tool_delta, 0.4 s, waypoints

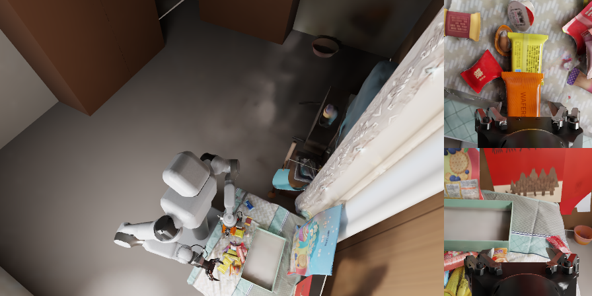R 5 1696 148, 77 57 -29, -35 -1 -94, 88. L 49 1847 449, 0 100 -1, -26 0 -97, 79. Camera 1858, 0 84 54, 100 0 0

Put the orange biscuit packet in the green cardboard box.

L500500498500499501495
